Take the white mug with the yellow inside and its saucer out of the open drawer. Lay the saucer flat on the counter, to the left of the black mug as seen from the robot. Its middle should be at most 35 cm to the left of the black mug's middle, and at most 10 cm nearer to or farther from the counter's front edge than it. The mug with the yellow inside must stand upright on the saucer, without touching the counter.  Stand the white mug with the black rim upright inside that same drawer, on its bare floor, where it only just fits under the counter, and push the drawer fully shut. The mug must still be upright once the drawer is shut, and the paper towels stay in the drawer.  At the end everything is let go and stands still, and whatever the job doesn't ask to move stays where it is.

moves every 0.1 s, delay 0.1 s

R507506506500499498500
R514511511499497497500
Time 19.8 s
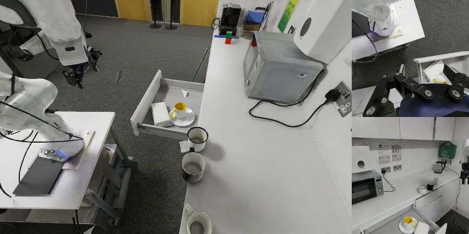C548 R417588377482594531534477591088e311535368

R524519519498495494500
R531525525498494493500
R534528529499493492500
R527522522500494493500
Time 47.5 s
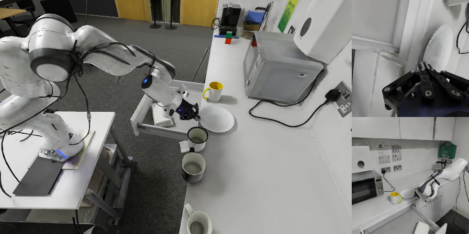C548 R533654385571570503570429507004e410550365

R495507504503501501497
R495507504503501501497
R495507504503501502497
R495507504503501502497
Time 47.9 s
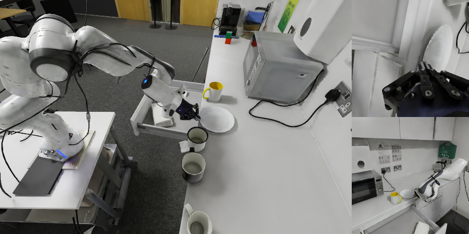C548 R533654385572570503570428506004e410550365

R495507504503501502497
R495507504503501502497
R497503502503501502519
R500500500503501502519
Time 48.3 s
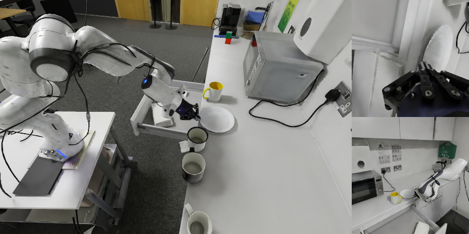C548 R533654385572570503570428506004e411550365

R500499500503501502518
R501494501503501501508
R495483502502500500500
R487474503
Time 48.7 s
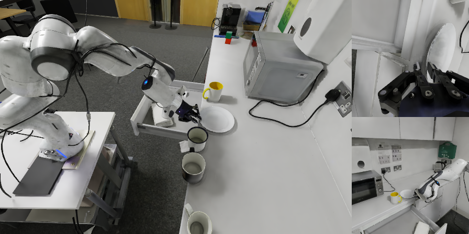C548 R532656385570571502571430505023e410549367

R485462511497492500500
R484451521492485500500
R489450527489481500506
R493453527491483499506e456472547
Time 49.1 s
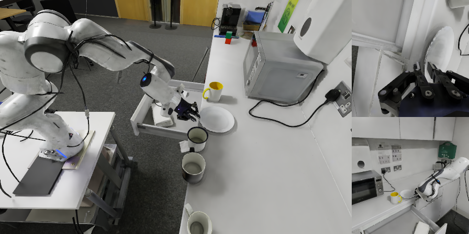C548 R530652386569572503571431512023e406546372

R497457530490482499505e460479541
R499463531488480500500
R500468532487478501500
R500470532486478502506
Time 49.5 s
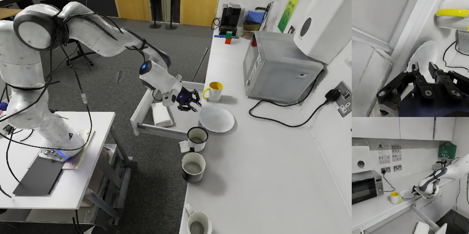C548 R532640396569572507565434538029e396541386

R501469532486477502506
R503468533486477502509
R505467534487477502505
R509467535487477502506
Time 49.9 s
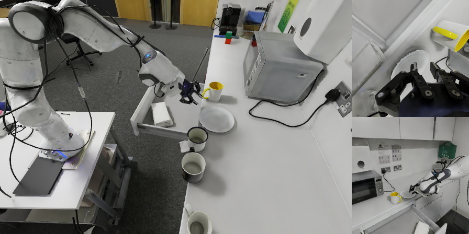C548 R533635403566575510556442559037e392540391

R512468535486476501500
R515470535485476501500
R517473535484475500500
R520476535484474500500
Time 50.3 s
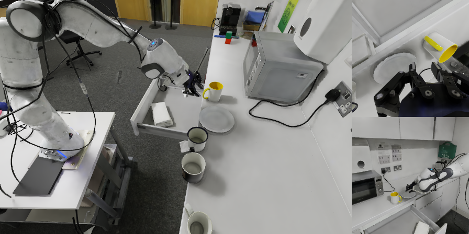C548 R535628412562578513542453577041e391540392

R523479535483474500500
R527482536483474500500
R530485536482474500500
R533488536482474500500
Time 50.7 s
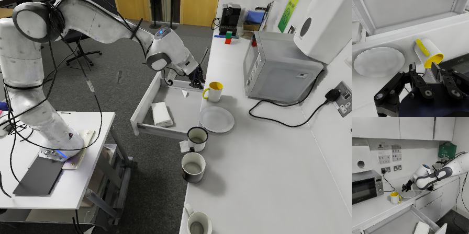C548 R540623423557581515520469593041e394543394

R535490536483474500500
R536491536483474500500
R537491536483474499500
R537494535484475499500
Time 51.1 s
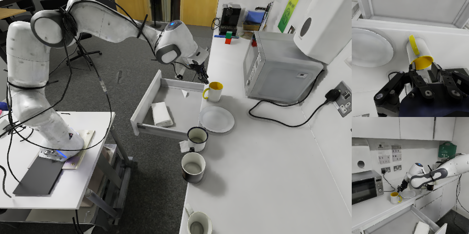C548 R546623431553584514501483599041e400548397

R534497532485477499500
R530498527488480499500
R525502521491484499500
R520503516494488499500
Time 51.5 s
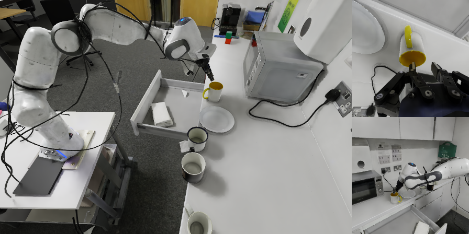C548 R553624438550586512481497598041e407557400

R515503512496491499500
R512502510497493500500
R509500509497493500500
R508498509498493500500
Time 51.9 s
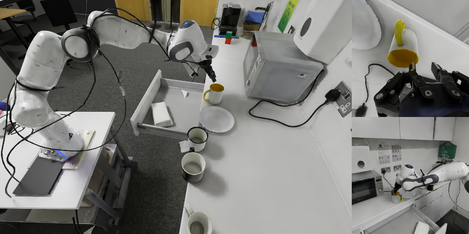C548 R556629441549586511475502597041e411563401

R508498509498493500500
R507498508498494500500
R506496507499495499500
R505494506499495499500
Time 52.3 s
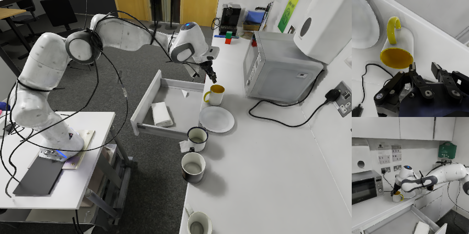C548 R557631442549587511473503596041e412565402

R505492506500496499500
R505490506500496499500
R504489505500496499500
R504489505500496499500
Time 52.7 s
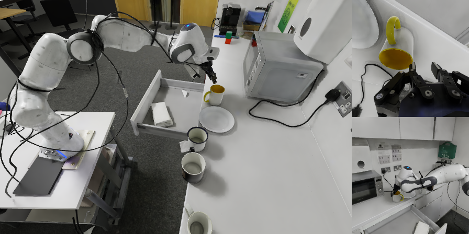C548 R558632442549587511472504596041e413566402

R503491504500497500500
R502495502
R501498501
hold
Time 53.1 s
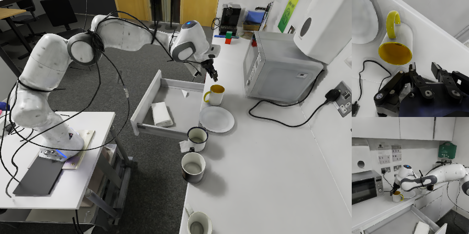C548 R559629443549587512469504595041e413566401

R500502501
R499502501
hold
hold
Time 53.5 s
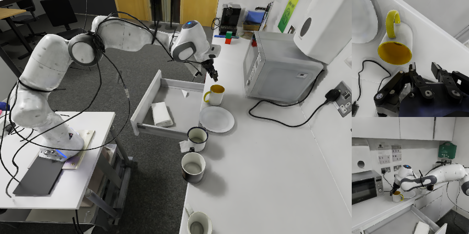C548 R559629443548587512469504595041e414567401

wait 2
R500499491500501500500
R501499481500503501500
R502505475499503501500
R501510473499504502500
R499511479499503502500
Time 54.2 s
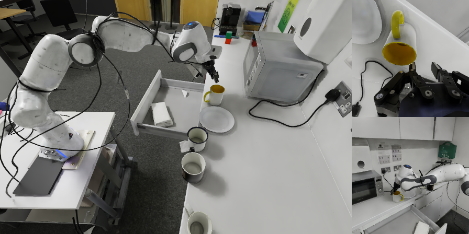C548 R560630439548587511471504596041e414567400

R497515487
R496516493
R496517495
R497513496
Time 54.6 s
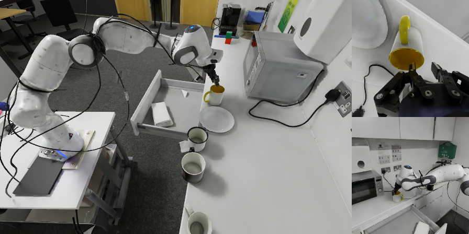C548 R560633436547588510472504596041e415567399

R498511497
R498509498
R499510498
R499511499
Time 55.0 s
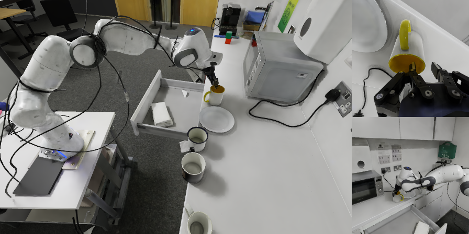C548 R559637435545589509472505596041e415568399

R500510499
R500507500
R500505500502500497500
R500503501502500497460
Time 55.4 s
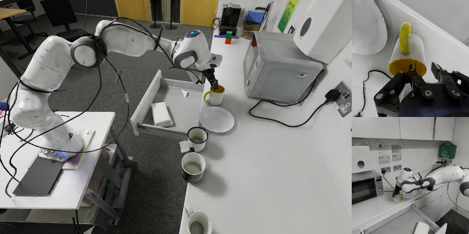C548 R559639435545589508472505596041e416569399

R499502501502500498460
R499502501502500498462
R499502500502500498472
R498502500502500498481
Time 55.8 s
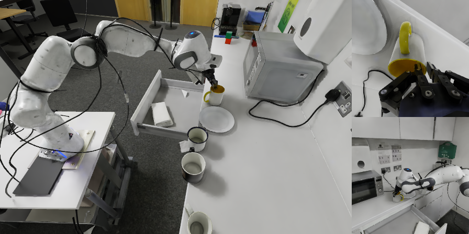C548 R560639435547588509473505596009e416569400

R497501500501500499491
R496501500501500500493
R496501500500500501493
R496501500500500501493
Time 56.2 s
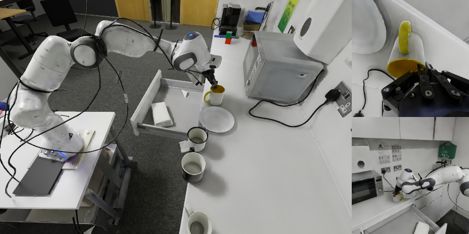C548 R560639435548587510472504596008e415568400

R496501500
R496501500
R497501499
R498501499
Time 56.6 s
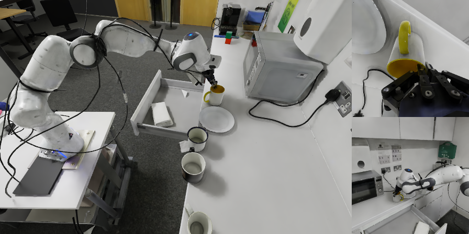C548 R560639435548587510472504596008e415568400

R498501499
R498501499
R498491499
R498481498
R496466483500503501493
R495451469500504500493
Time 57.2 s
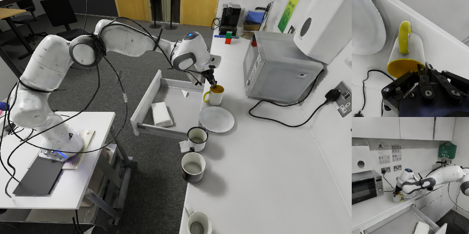C548 R559639435547588510472504596008e414566399

R494453456500506500493
R491461450500507500493
R489474448500507500493
R491484463500505500493
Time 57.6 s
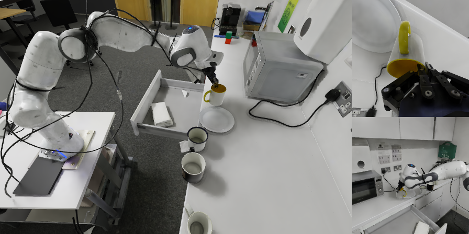C548 R558630423548588507478504597008e411560397

R492487464500504499493
R495486463500504498493
R497484457500505497493
R500482465500503496493
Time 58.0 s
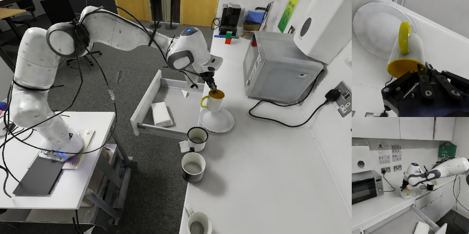C548 R554631411545589504484504599008e408555394

R502487465500503496493
R503491468500503496493
R504493472500503496493
R507497479500501495493
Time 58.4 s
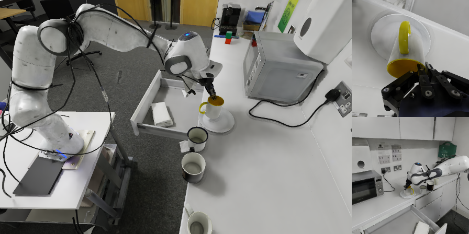C548 R551632401545589502489504599008e407552391

R510499487500500495493
R512499493500500495493
R513495497500499495493
R515494500500499495493
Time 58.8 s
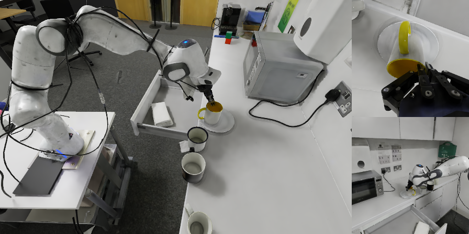C548 R550638395544590501491503600008e407552390

R517494501500499495493
R519494501500499495493
R519497501500499495493
R519500501500498496493
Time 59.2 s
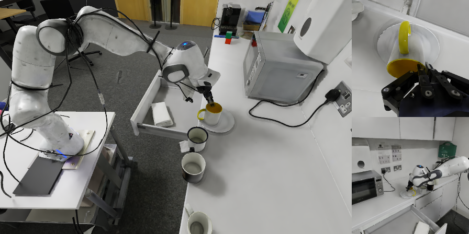C548 R550638396545589501491503600008e407552390

R518502501499499496493
R517501501499499496493
R516501501499499497493
R515501501
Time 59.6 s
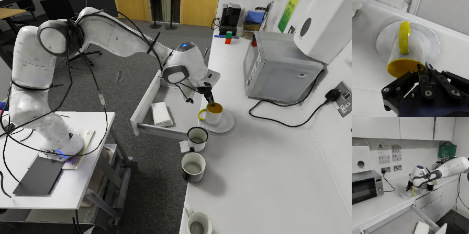C548 R551639396546589501491503600008e408552390

R515500501
R515500501
R515500501
R515500501
R513500500
R510500500
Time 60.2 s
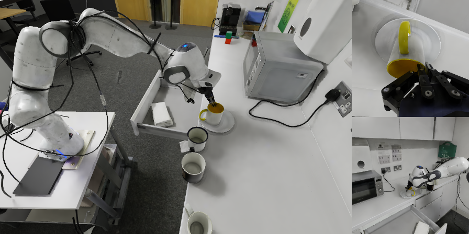C548 R553639396548588502490504599008e409553390

R506500499
R502500500
hold
hold
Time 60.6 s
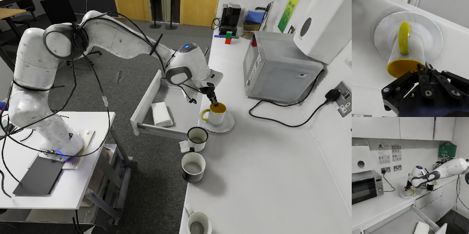C548 R555639396549587501490504599008e410555390

hold
hold
R499500500500500500536
R500500500500500500536
R500499500500500500534
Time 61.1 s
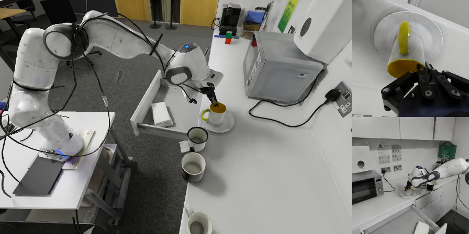C548 R555640396548588501490504599018e410555390

R500495500500500500525
R500482500500500499516
R499471501501500499506
R494451496501499500500
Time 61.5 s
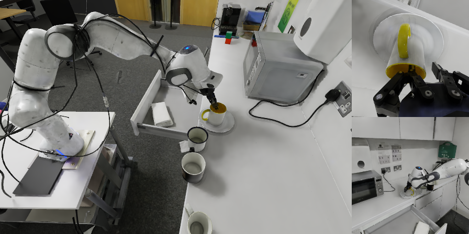C548 R555640396548588501490505599043e410555390

R487434491
R480438477502496504500
R473450466503493505500
R470466459503490507500
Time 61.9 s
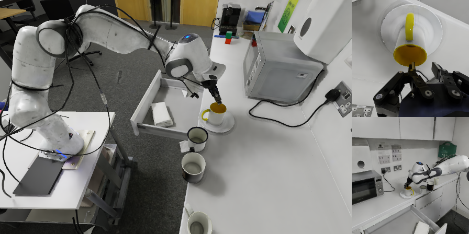C548 R555627393549587502487505599043e408551388

R468481455504489507500
R467490458505488508500
R467494461506487507500
R472493477506490505500
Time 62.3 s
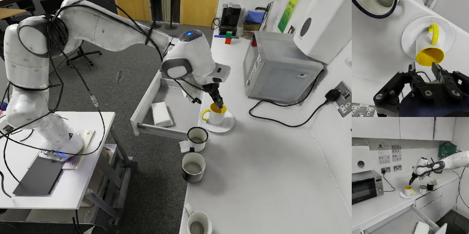C548 R550623376543590507475504597043e405546379

R472492478506490505500
R471491477506489505500
R470491471506488506500
R474490477506491505500
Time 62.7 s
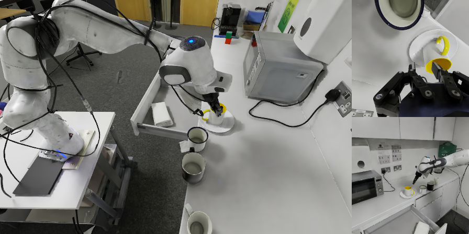C548 R546624367539592512467502594043e404545374

R474489475506491505500
R474489475506490505500
R474489471506488505500
R479487479506491503500
